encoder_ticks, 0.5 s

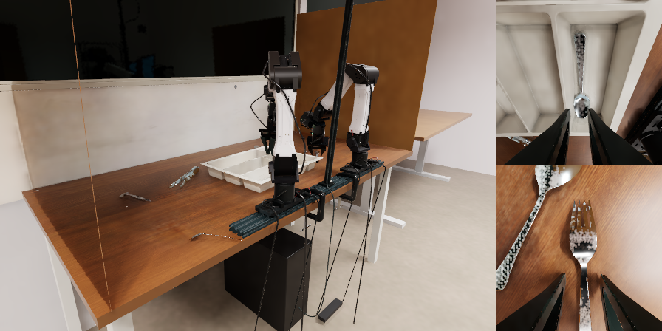R joints -7 88 35 -20 19 49, 265 -336 16, 22 -35 -91, -86 -51 -1, 40. L joints -44 97 73 -71 -7 43, 217 72 114, 0 15 -99, -100 -6 -1, 22. Camera -530 913 428, 69 -66 -31, -69 -72 0
1968,3054,2446,1823,2267,2608,40,1548,3152,2882,1236,1970,2537,22

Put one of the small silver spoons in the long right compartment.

1968,3054,2441,1827,2267,2603,41,1547,3147,2883,1235,1977,2536,22
